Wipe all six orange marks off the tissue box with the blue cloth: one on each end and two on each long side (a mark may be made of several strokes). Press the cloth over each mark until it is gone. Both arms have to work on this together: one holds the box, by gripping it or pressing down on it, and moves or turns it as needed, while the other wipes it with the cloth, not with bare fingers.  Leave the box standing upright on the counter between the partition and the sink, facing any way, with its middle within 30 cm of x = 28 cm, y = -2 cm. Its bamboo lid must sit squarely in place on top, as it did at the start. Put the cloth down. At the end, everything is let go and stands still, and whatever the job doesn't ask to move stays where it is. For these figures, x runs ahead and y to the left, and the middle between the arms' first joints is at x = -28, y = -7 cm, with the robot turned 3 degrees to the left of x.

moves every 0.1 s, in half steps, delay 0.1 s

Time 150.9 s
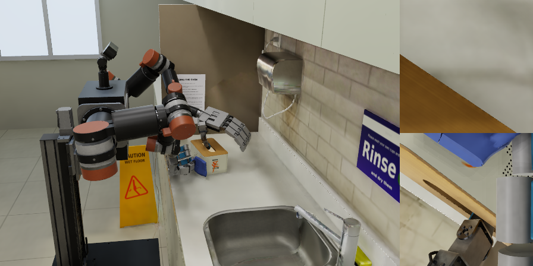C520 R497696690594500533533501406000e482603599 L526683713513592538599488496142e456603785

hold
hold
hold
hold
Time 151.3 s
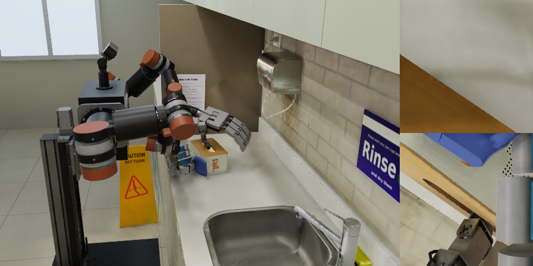C520 R497696690594500533533500406000e482603599 L526683713513592538599488496142e456603785

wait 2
R502500502
hold
R504500503
R506500503
R506500503
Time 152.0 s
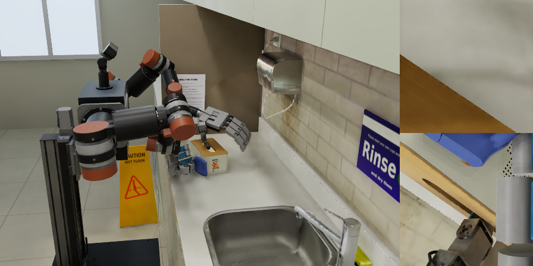C520 R497696690594500533533500406000e482603599 L526683713513592538599488496142e456603785

R504500503
R504500503
R504500503
R503500505
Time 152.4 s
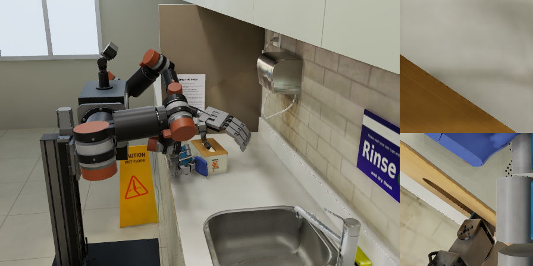C520 R498696691594500533533500406000e483604598 L526683713513592538599488496142e456603785

R503500505e510512489
Re510512487
R504500501
R506500503
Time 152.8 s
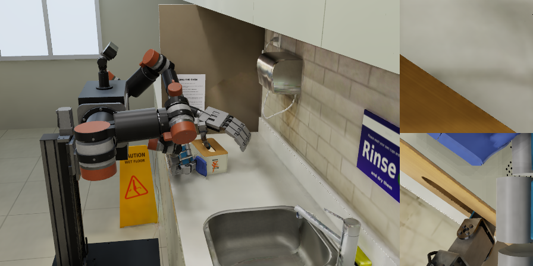C520 R499696691594500533533500406000e484605597 L526683713513592538599488496142e456603785

R504500503
R504500503
R506500503
R504500503
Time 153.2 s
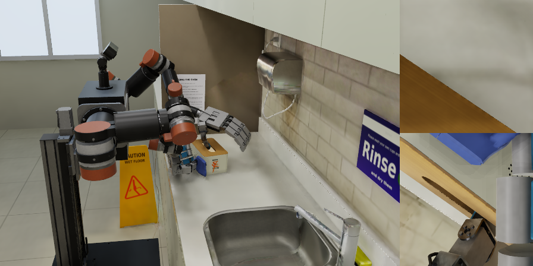C520 R499696692594500533533500406000e485606597 L526683713513592538599488496142e456603785

R502500502
R504500503
R506500503
R506500501
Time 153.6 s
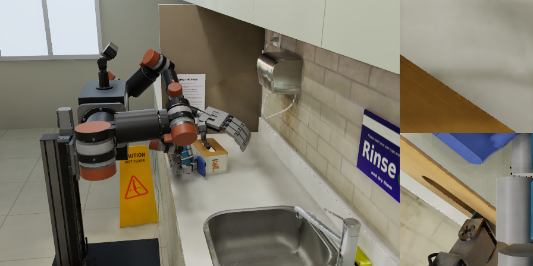C520 R500696692594500533533500406000e485607596 L526683713513592538599488496142e456603785

hold
R504500503
R504500503
R506500503e507510491
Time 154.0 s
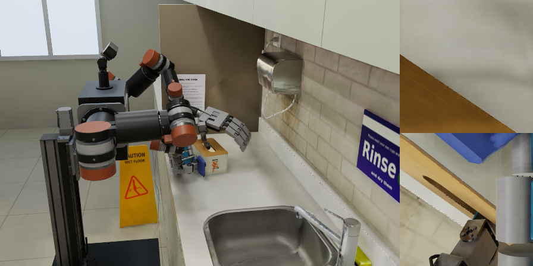C520 R501696692594500533533500406000e486607596 L526683713513592538599488496142e456603785

R506500503e510512489
hold
hold
hold
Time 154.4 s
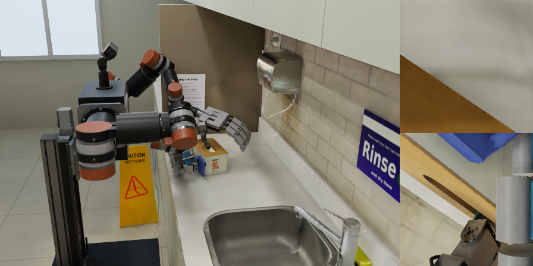C520 R501696693594500533533500406000e487609594 L526683713513592538599488496142e456603785

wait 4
R502500500
R504500501
R504500501
R500500500
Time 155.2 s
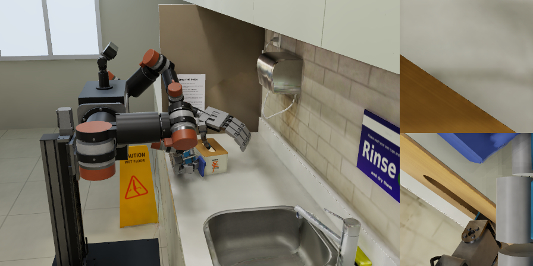C520 R502696693594500533533500406000e487609594 L526683713513592538599488496142e456603785

hold
hold
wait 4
R494498497
R489498494
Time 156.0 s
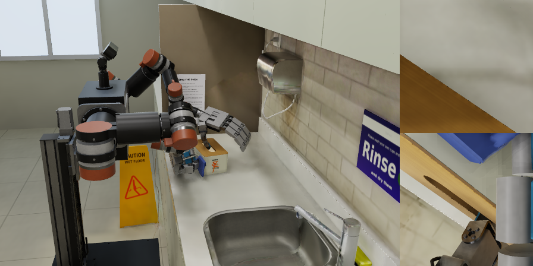C520 R501696693594500533533501406000e487608594 L526683713513592538599488496142e456603785

R478494485493496503500
R470492473487492508500
R473486464482484510500
R478484456478478509500
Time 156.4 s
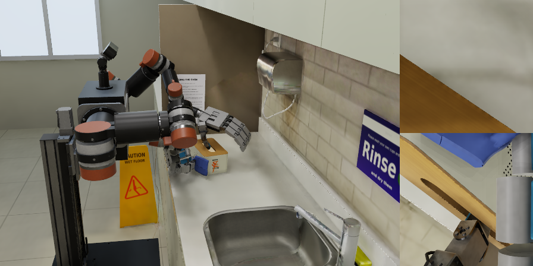C520 R495695687591508540541493409000e488609587 L526683713513592538599488496142e456603785

R491486462483482506500
R496488475487488504500
R496494487492494503500e501500492
Re498490502
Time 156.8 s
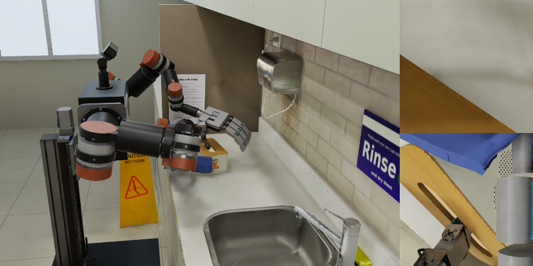C520 R493692681586516548550485415000e494619574 L526683713513592538599488496142e456603785

hold
hold
hold
R512494488498496488500
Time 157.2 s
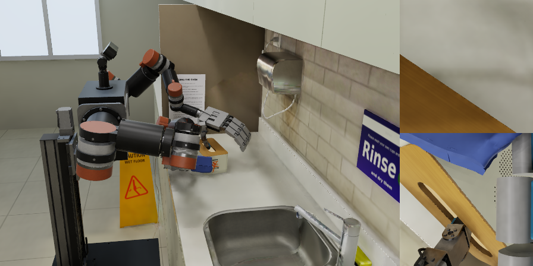C520 R493692681586516548550484415000e493616574 L526683713513592538599488496142e456603785

R524486475496494475500
R538476459489492462500
R550470447485488451500e449380517
R550476447478486454500e453400517
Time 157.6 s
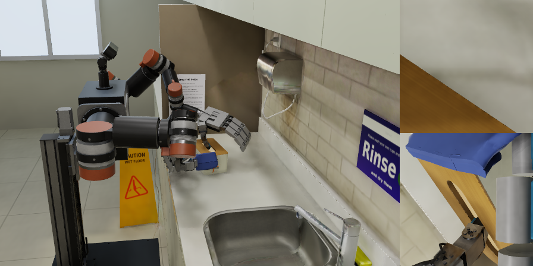C520 R501688673584496554549465420000e489605574 L526683713513592538599488496142e456603785

R548482448473486462500
R540492459472482474500
R540502463466480481500
R533510470465476491500
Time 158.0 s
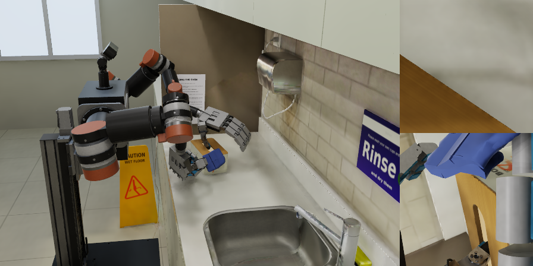C520 R511686663574492567548437439000e485595576 L526683713513592538599488496142e456603785

R528514474462472496500e507512519
R525516481464470501500e503508537
R524516485463468503500
R520514487463464503500
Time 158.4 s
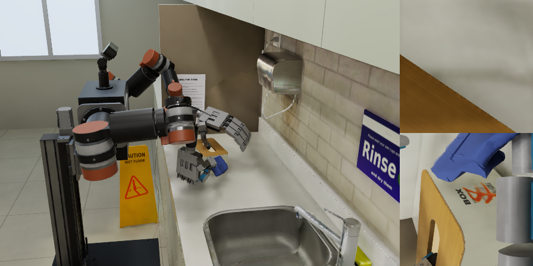C520 R517690658555514583559423474000e486598581 L526683713513592538599488496142e456603785

R520512491465462503500
R521506493468462497500e482496566
R519500495473462494500e475486563
R523492493473462488500
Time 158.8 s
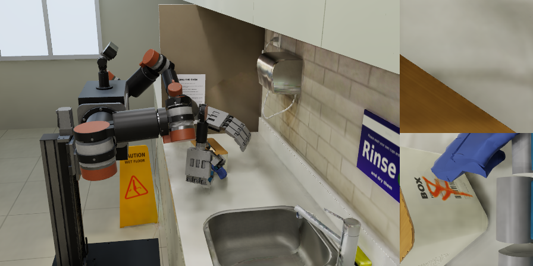C520 R521691656528535589560421513000e484601592 L526683713513592538599488496142e456603785

R521490495478464485500
R523490497481464481500
R523490497483462479500
R522492499483462477500
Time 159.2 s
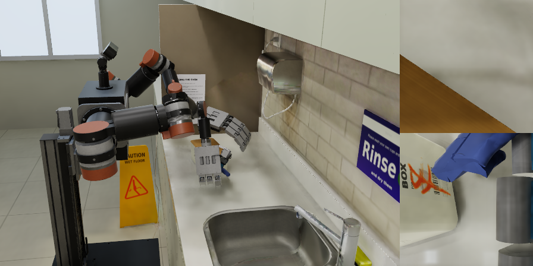C520 R526689655507546588540418540000e481599599 L526683713513592538599488496142e456603785

R524496501483464477500e488490512
R522502503485464480500
R524506503485464480500
R521510505486468484500
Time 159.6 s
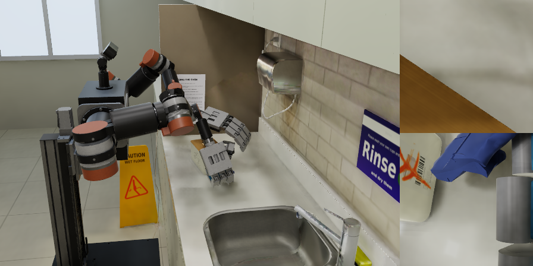C520 R531689656492557582512419558000e480598600 L526683713513592538599488496142e456603785

R519514507488470486500
R513514506490476488500e513518492
R510512503493482493500e516520490
R504508503498490498500
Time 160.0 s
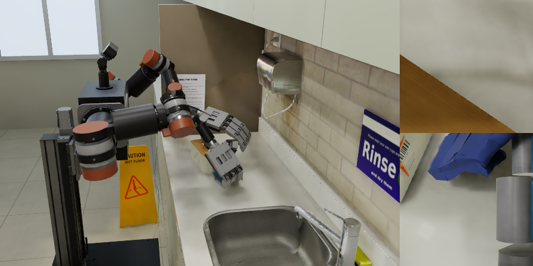C520 R534692657482564575494423564000e481600601 L526683713513592538599488496142e456603785

hold
hold
hold
hold
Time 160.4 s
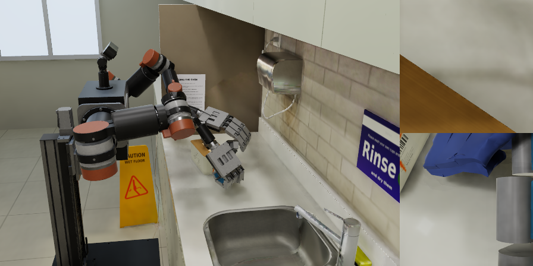C520 R535692657481564574493424564000e482601599 L526683713513592538599488496142e456603785

R498500502506504503500
R493500503513510506500
R491502505521512509500
R489502506523514509500
R489500504521514509500
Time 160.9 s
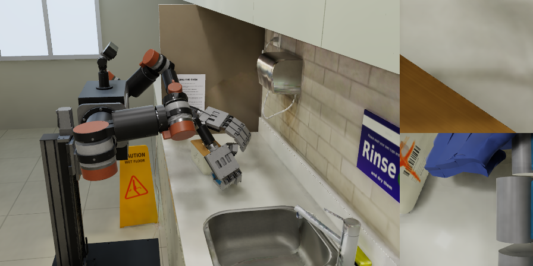C520 R533692658485552584503415553000e483601595 L526683713513592538599488496142e456603785

R491500505519510509500e515508464
R494500501515508506500e515510470
R494502501509506505500
hold
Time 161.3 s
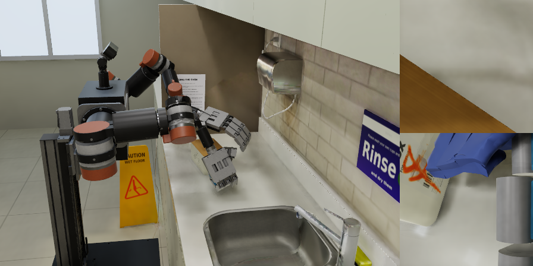C520 R531692659488541590511410543000e485602590 L526683713513592538599488496142e456603785

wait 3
R500500502
R499500504
R499500504
R497500504
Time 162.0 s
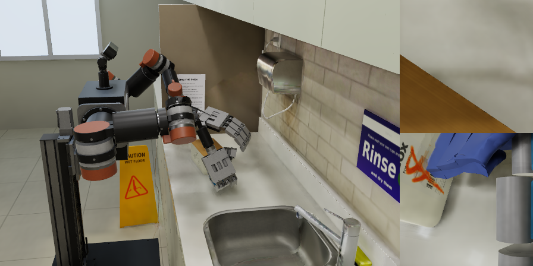C520 R531692660489541590511410542000e485602590 L526683713513592538599488496142e456603785

R497500506
hold
hold
R499500504
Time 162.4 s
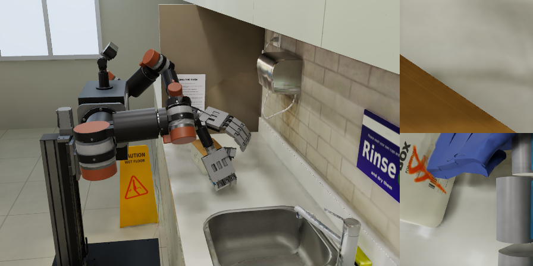C520 R531692660489541590511410542000e485602591 L526683713513592538599488496142e456603785

R497500506
R497500506
hold
R499500504
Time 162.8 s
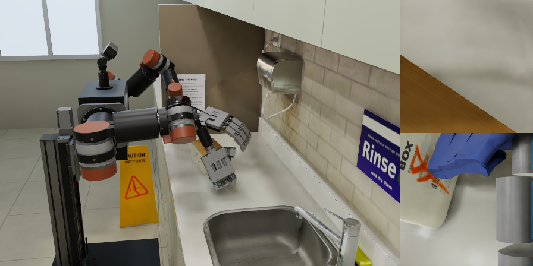C520 R530692661489541590511410542000e485602592 L526683713513592538599488496142e456603785

R499500504
R497500504
hold
R499500504
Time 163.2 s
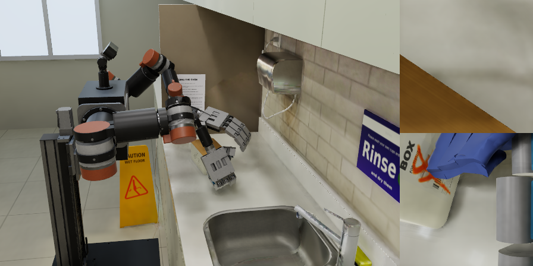C520 R530692662489541590511410542000e485602592 L526683713513592538599488496142e456603785

hold
R497500504
R497500504
R499500504
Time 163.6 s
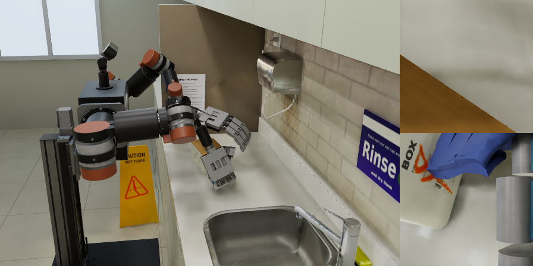C520 R530692663489541590511410542000e485602593 L526683713513592538599488496142e456603785

R499500504
hold
R497500504
R497500506
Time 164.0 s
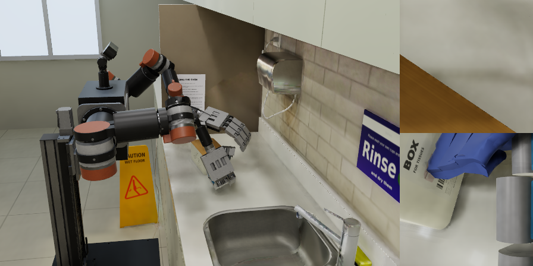C520 R530692663489541590511410542000e485602593 L526683713513592538599488496142e456603785

R500500500
R500500500
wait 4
R501500496
R503500490
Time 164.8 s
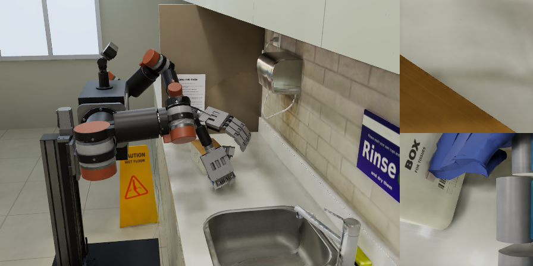C520 R530692663489541590511410542000e485602593 L526683713513592538599488496142e456603785

R509496479
R511494469
R509492477495490495500 L498496500
R505492491490480488500 L498492500
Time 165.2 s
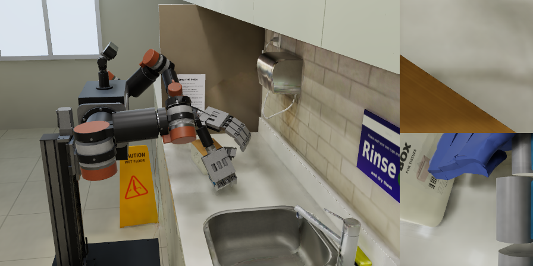C520 R531691659486543589508411544000e485601590 L526683713513592538599488496143e456602785

R505490491482468483500 L500486500
R506488489477458480500 L500484500
R507488491481456479500 L499488506500494500500
R507490493483454479500 L498492512500490500500
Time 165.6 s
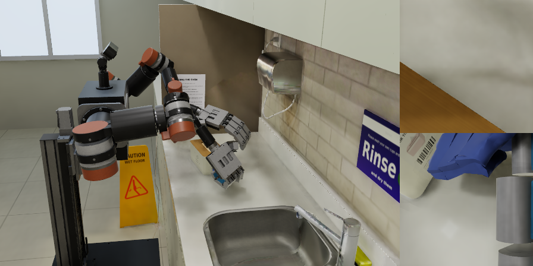C520 R532689657468558575481419555000e484598587 L526680713512592538599488498143e455600785

R507494495487452480500 L495496520500486500500
R507496497490452482500 L494500525500482500500
R506498499492454483500 L492500527500482498500
R506498503496454483500 L492500525500484498500
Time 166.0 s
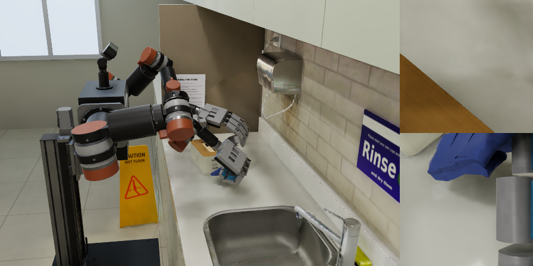C520 R533687658453569555450428548000e484597581 L525680719507592539599488511143e454599783

R505500505495452481500 L494500525500482500500
R507502505495454481500 L494500527500482500500
R507500507493454481500 L492500527500482500500
R509498507491456480500 L492500525500482500500
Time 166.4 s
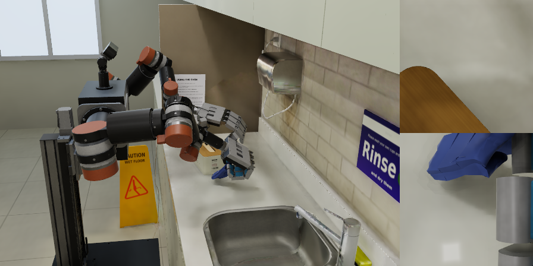C520 R534687659448577535428438530000e486599574 L524680724502592540597488523143e453598781

R509496509485458482500 L495498521500484500500
R509494509481458481500 L495500521500484500500
R508490511477460480500 L495500518500488500500
R508490511473462480500 L496500512500492500500
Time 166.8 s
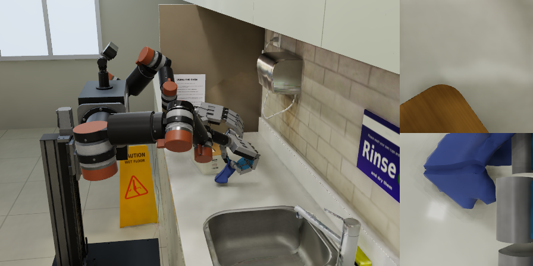C520 R536686662454589503412454508000e487600573 L522680730497592540593488535143e452598779

R508490515468460481500 L499500506
R508492513468460483500
R508494517468460485500
R507498521467462489500
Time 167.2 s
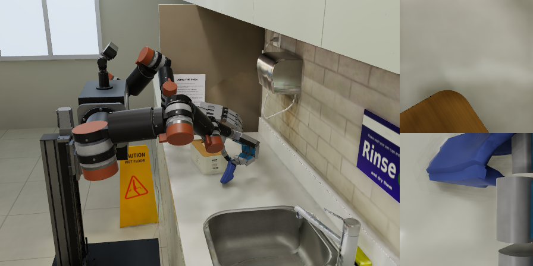C520 R537685664470590468407465489000e485599581 L522680730496592540592488537143e452598779

R504504525471460490500
R502510527475458490500
R499518532480458495500
R499520536484458496500
